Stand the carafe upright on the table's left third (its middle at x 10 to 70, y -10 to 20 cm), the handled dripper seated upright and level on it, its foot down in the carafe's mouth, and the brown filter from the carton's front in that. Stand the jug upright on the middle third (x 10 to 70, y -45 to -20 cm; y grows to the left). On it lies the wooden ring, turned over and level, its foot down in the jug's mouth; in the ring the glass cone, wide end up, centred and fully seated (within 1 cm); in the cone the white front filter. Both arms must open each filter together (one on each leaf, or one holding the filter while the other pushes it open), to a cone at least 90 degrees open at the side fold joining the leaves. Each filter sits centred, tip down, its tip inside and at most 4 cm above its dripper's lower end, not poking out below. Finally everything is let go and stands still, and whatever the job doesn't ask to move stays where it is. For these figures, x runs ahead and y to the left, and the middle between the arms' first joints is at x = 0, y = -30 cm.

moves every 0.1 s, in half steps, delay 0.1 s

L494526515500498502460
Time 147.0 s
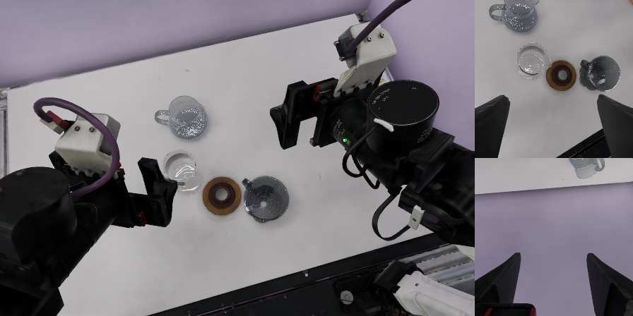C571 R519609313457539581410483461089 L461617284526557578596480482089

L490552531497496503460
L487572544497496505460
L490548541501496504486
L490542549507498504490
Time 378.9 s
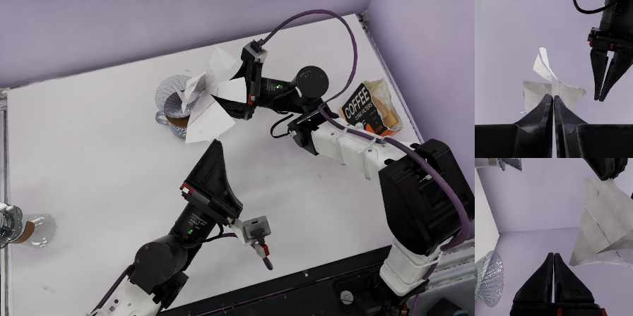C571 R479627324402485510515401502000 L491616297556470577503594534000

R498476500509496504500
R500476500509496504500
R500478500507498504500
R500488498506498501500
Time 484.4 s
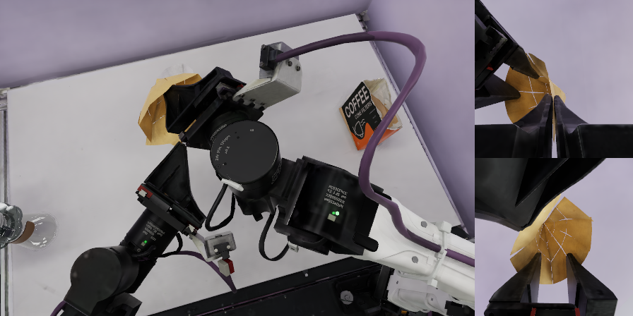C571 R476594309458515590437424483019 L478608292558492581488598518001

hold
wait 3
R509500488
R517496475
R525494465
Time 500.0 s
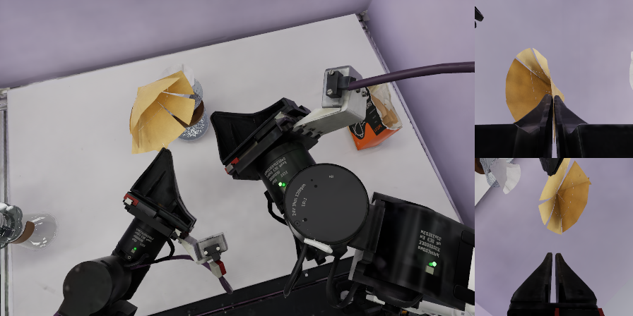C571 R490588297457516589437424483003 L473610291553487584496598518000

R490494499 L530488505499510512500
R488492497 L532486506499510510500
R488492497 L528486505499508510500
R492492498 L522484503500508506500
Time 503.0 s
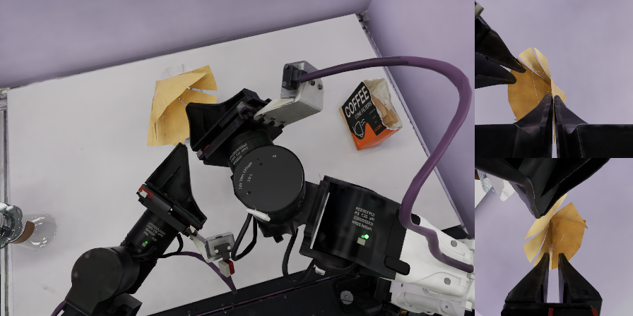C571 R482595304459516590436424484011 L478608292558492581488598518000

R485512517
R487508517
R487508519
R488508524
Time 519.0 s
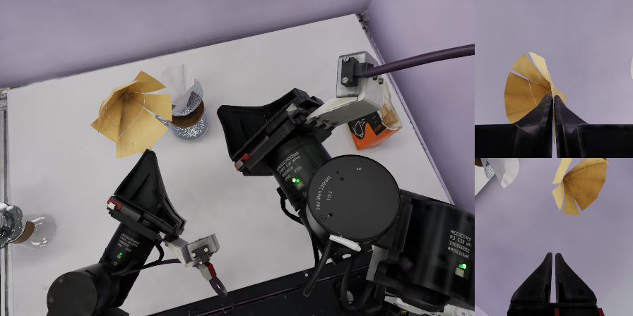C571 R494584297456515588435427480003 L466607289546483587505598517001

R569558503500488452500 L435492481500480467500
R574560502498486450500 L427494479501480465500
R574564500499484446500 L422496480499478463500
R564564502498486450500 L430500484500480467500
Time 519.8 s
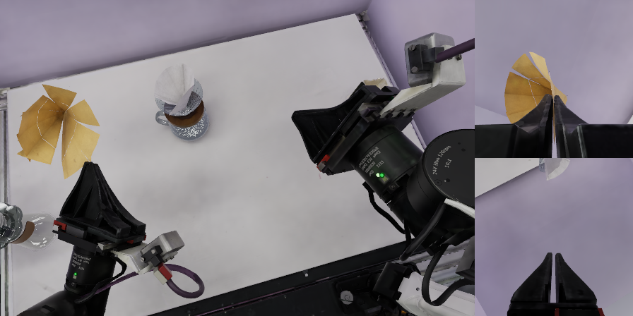C571 R517589299455527585417453471003 L446603284521471593531592522001

R573560498497482448500 L428510475499480463500
R563558497495482453500 L437520482496482468500
R540548498496486466500 L429524480494480466500
R512540493496488476500 L423528476493480461500
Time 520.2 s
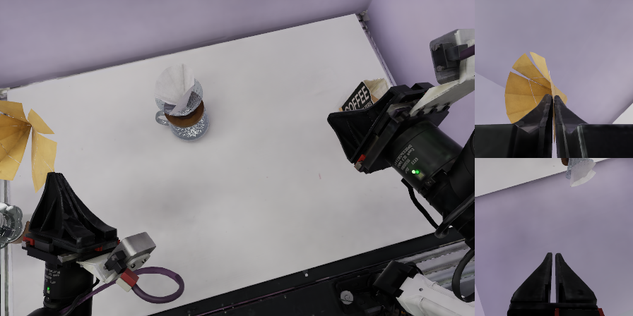C571 R529593299458533584411468468003 L436600280506465594544585529001

R499536496494490482500 L410534471493476455500
R500536502493496486500 L408534466494476451500
R499534504493496486500 L439536478493484463500
R499532504495498488500 L441542479491486463500
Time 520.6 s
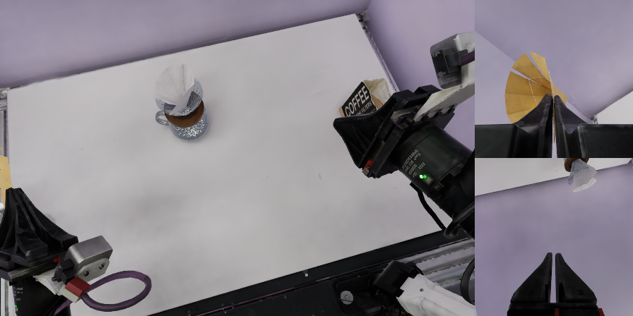C571 R530594298456535583411472464003 L422599274487463592556574537001

R499528504494498490500 L438546478489484462500
R499524506496500493500 L447542480491488469500
R499512504 L440538474494484466500
R499504504 L441538473495486462500
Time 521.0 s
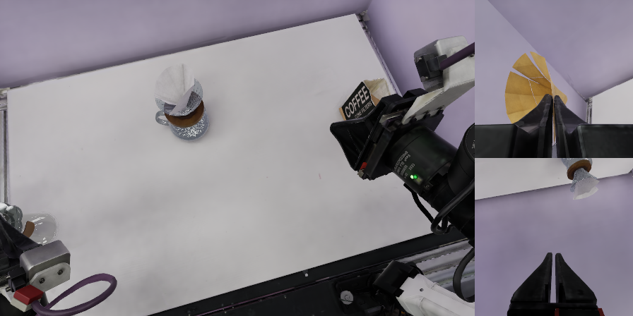C571 R530597298456539581410475464003 L413602270473467590563565543000

L454534480496488468500
L445530472497486464500
L446528470499488463500
L457520475500492469500
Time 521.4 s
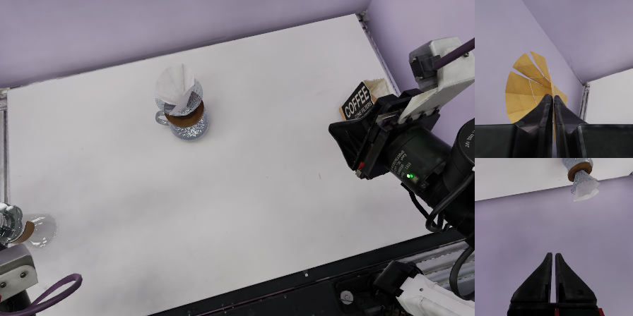C571 R529598298457540581410475464003 L403606266460473588568555548000

L450510469502490468500
L461506474505494466500
L467506477504496470500
L468512479501496473500
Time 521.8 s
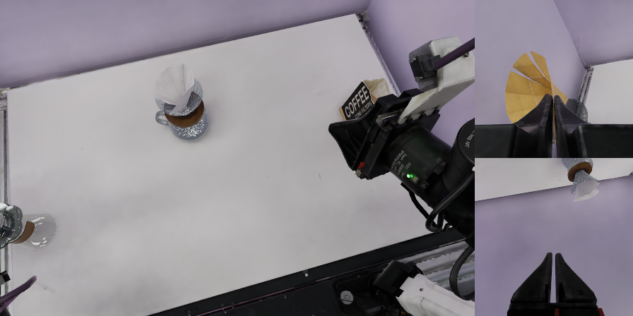C571 R529598298457540581410475464003 L393609260447480582570543556000

L480518489497500479500
L483518494496502483500
L484514496498502485500
L492510500499504489500
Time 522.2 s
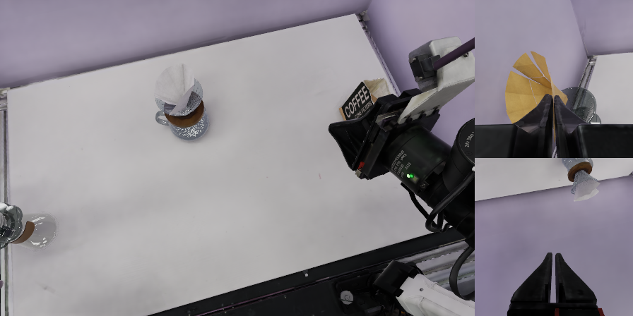C571 R529598298457540581410475464003 L388612257441486579572536560000

L497508503498504493500
L500506506497506497500
L499510506495504497500
L495514505492504498500
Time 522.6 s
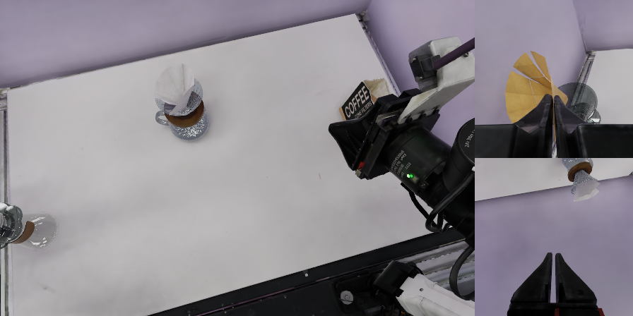C571 R529598298457540581410475464003 L386614257441489580573535559000

L495518505492502498500
L497514505494502499500
L501512504494504499500
L501510504
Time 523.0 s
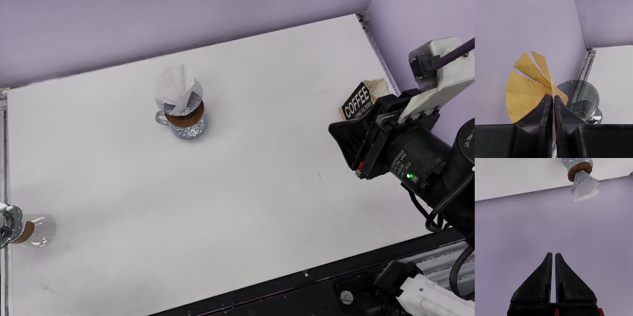C571 R529598298457540581410475464003 L385615257440490580573535559000

L501510504
L501508504
L503508505
L501506502
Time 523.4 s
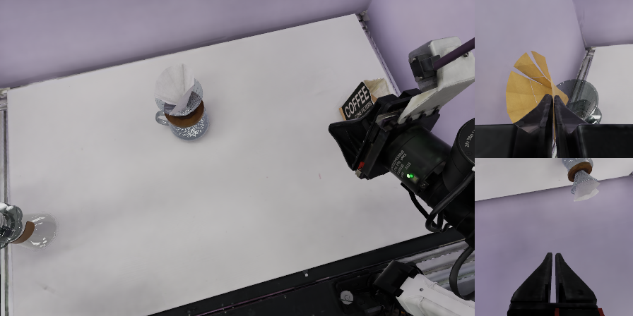C571 R529598298457540581410475464003 L385616257441491580574535558000

hold
hold
hold
hold
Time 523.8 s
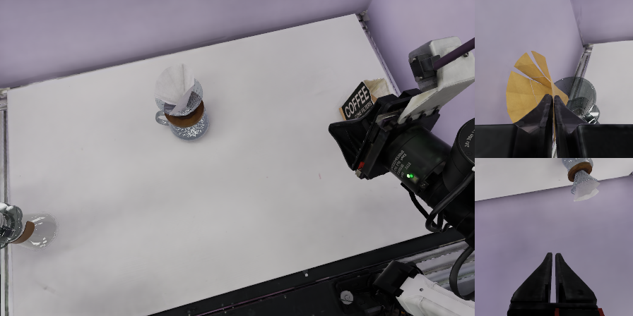C571 R529598298457540581410475464003 L385617258442493581574535557000

L500496500
L500496500
L498496500
L498496500
L500496500
L500496500
L500494498
L499494498
L499494498
L500496498
L500496500
L500494500
L500496500
L500494498
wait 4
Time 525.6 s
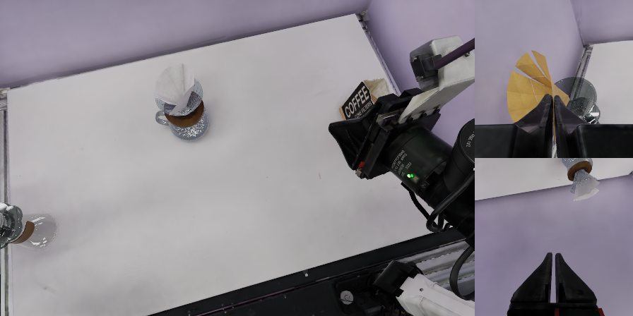C571 R529598299456539581410475464003 L385617258442493581574536557000

hold
L501510513486502505500
L504518526471504509500
L503532538458504512500
L503552544445506513500
L500568539441502514500
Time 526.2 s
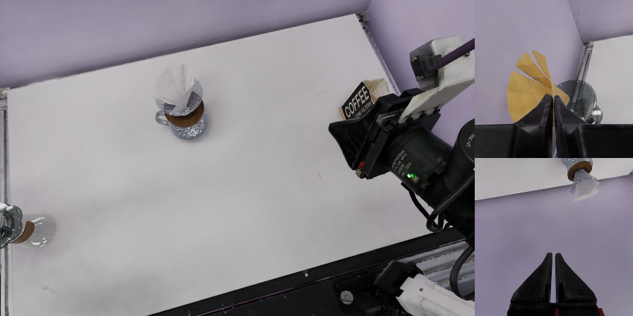C571 R529598299456539581410475464003 L386616262444498583574545551000

L500568533443502514500
L499552518456500511500
L499544512465500510500
L500538508469498509500
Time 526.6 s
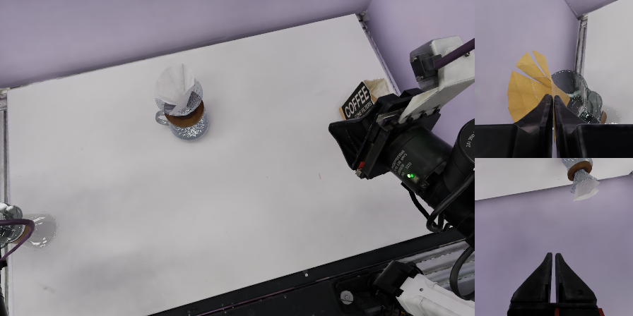C571 R529598299456539581410475464003 L386624268446515583572560536000

L505538512471500507500
L504526507478500505500
L501528504481500503500
L501526502483500502500
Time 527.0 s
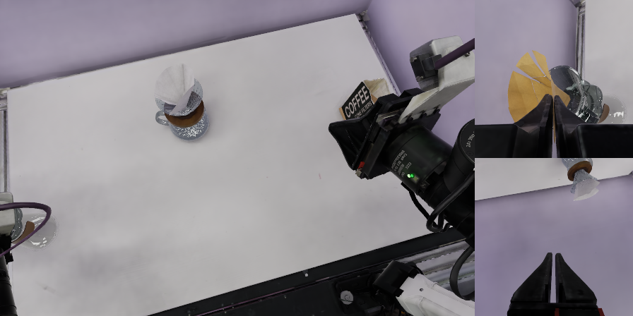C571 R529598299456539581410475464003 L387627270446522581570566529000

L505528505483500502500
L505522505487502503500
L505524503487500503500
L503524503489500501500
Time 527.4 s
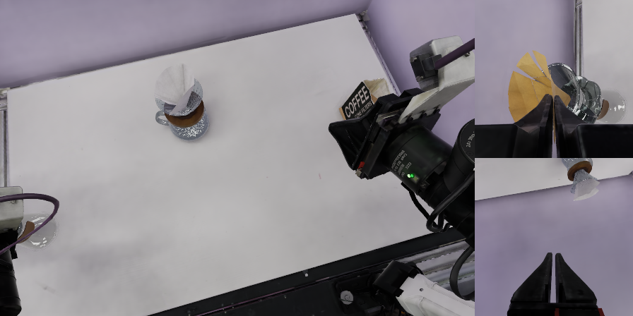C571 R529598299456539581410475464003 L387630271446526580569568524000

L504522501491500502500
L502522500492500500500
L502518499494500499500
L504518499
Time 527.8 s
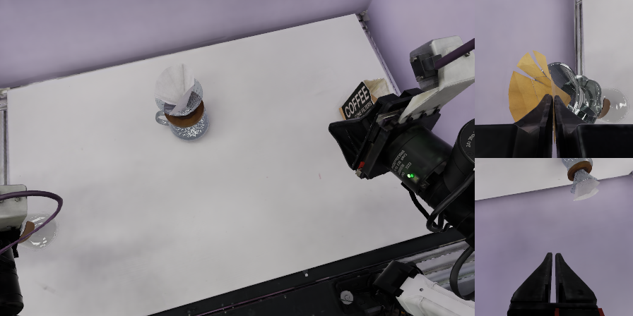C571 R529598299456539581410475464003 L387631272446527580568570523000

L504518499
L504518499
L502518499
L502518499
L500516498
L500516498
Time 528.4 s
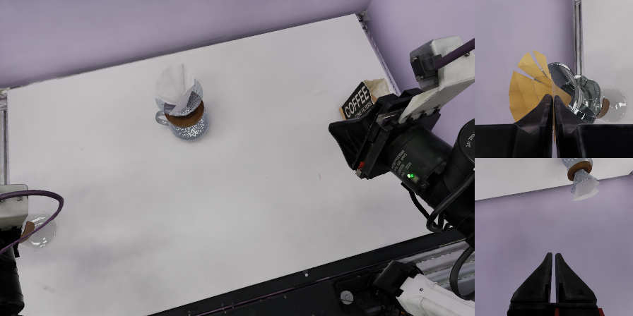C571 R529598299456539581410475464003 L387631272446527580568570523000

L500514498
L501512496
L500512498
L500508498
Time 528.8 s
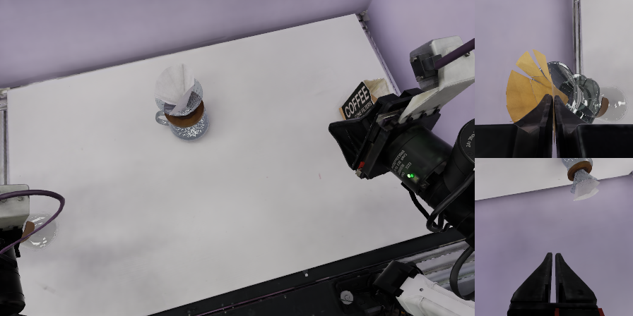C571 R529598299456539581410475464003 L387632272446528579568570522000

L500504498
hold
hold
hold
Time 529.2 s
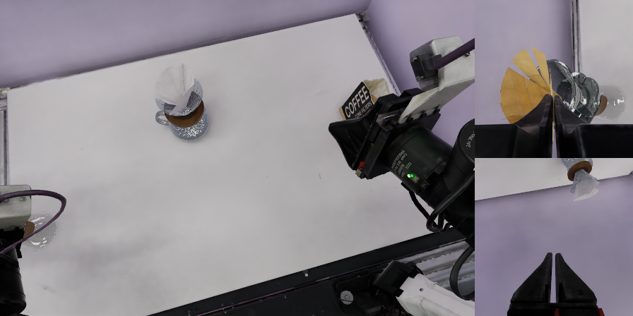C571 R529598299456539581410475464003 L387633271446529579569570521000

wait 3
L503498503503500497500
L504498507506500493500
L506496510507498489500
L507496512509498488500
L505494512507498489500
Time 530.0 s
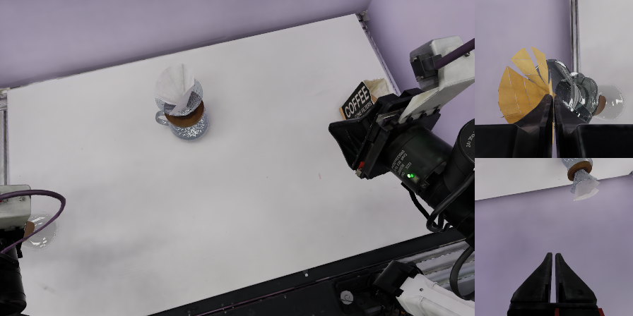C571 R529598299456539581410475464003 L387634272446530579570568522000

L504490509508498492500
L500488506508500494500
L500486506507500496500
L501486504505500497500
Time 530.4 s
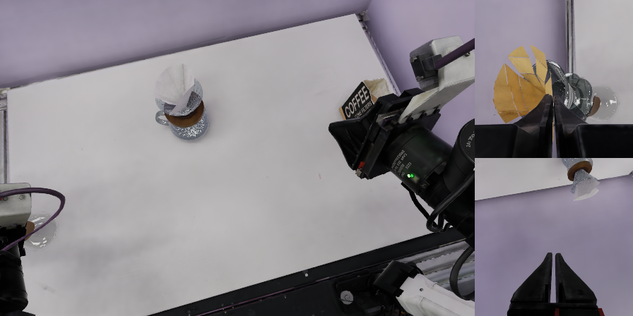C571 R529598299456539581410475464003 L388634272447531579571566522000

L501484504505498497500
L499484504505498497500
L499484504
L499484504
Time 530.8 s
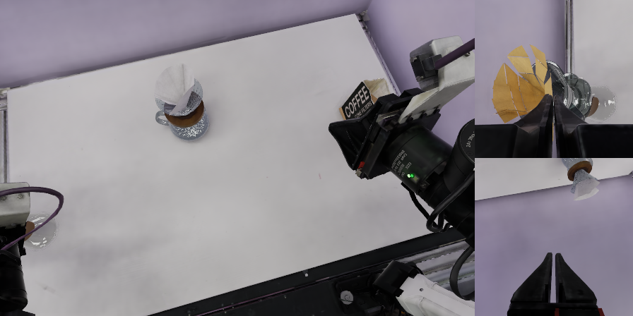C571 R529598299456539581410475464003 L388634272447531579572565523000

L500486502
L500490502
L500494500
hold
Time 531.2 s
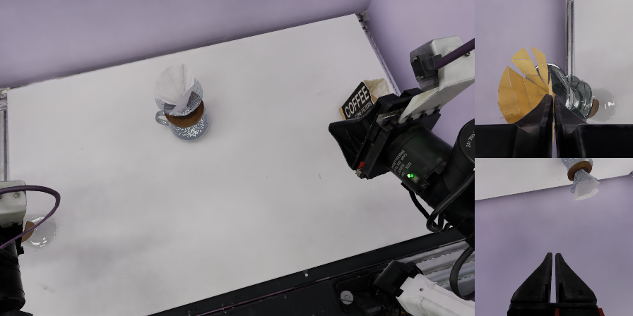C571 R529598299456539581410475464003 L388633273447530579573564524000

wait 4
L502500499503500497500
L502502499506500491500
L503504497509500490500
L501504494509500488500
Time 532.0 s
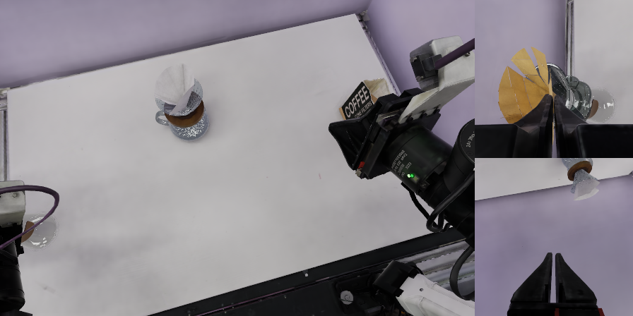C571 R529598299456539581410475464003 L388633273447530579573563525000

L503504497507502489500
L501508496504500493500
L502510499
L502512499
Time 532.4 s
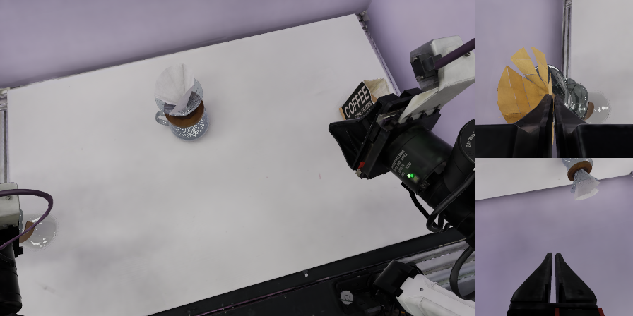C571 R529598299456539581410475464003 L389632273448529581575560527000

L500510498
L499510498
L500510498
L500510498
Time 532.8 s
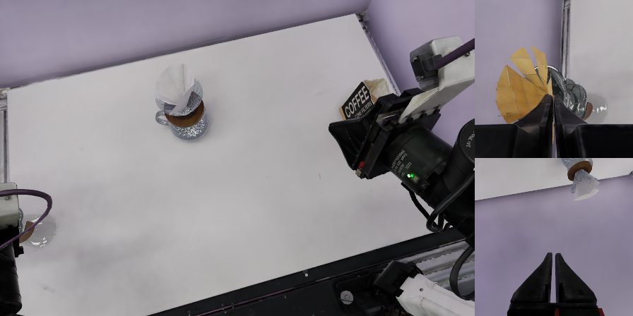C571 R529598299456539581410475464003 L389632273448529581576559528000

L500510498
L499512498
L499512498
L498508500
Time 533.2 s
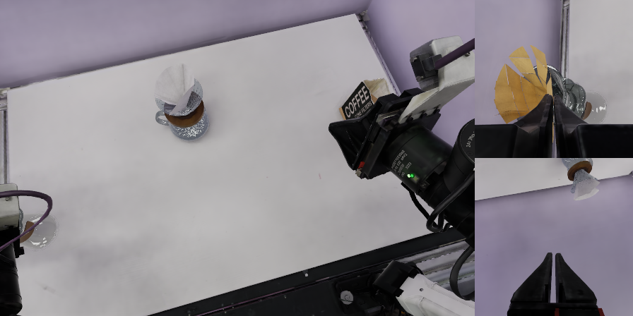C571 R529598299456539581410475464003 L389633273449529581576559527000

hold
hold
hold
L500496500502500499500
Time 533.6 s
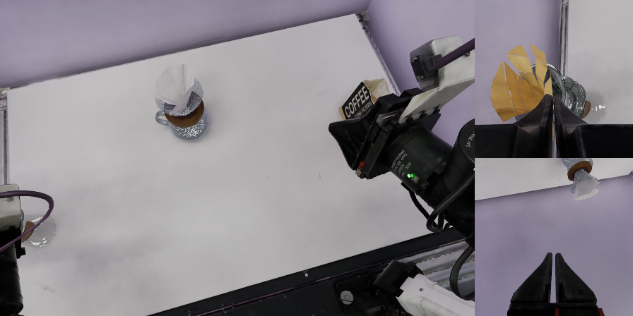C571 R529598299456539581410475464003 L389633273449530581576559527000

L500492500503500497500
L500490500503500495500
L500486500503500495500
L502486500
L502486500
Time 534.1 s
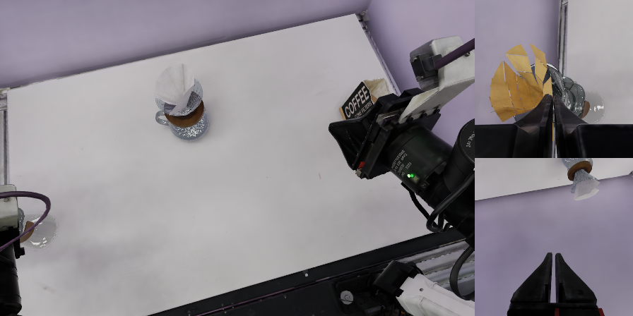C571 R529598299456539581410475464003 L389633272449530581577557528000

L502486500
L502486500
L502486500
L502486500
L500484500
L500484502
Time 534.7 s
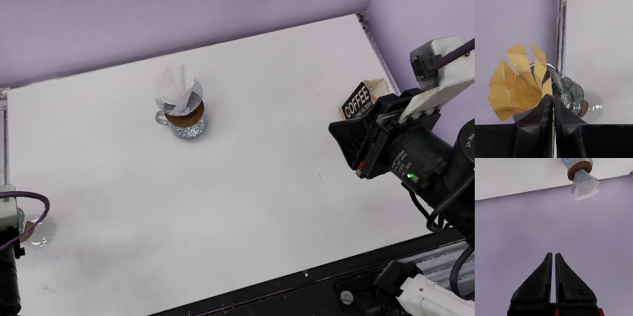C571 R529598299456539581410475464003 L389633272449530581578556528000

L500490502
L500496502
hold
hold
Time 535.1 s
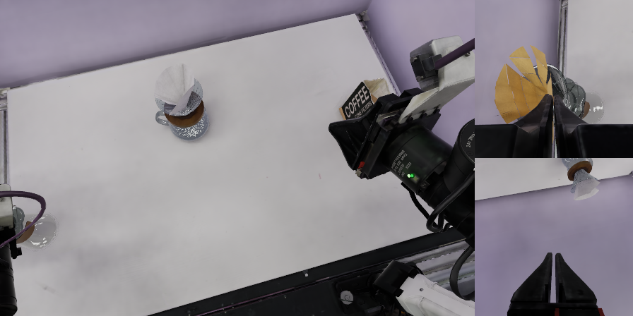C571 R529598299456539581410475464003 L389632272449530581578556528000

R500500500500500500540 L500500502500500500520
R500500500500500500540 L500500502500500500520
R500500500500500500535 L500500500502500500516
R500500500500500500508
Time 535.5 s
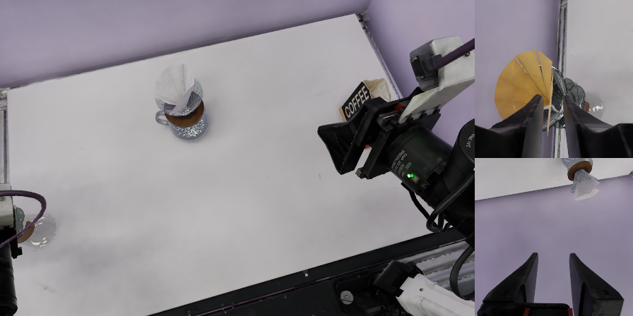C571 R529598299456539581410475464043 L389632273450530581578556528020

R500500500500500500505
hold
hold
hold
hold
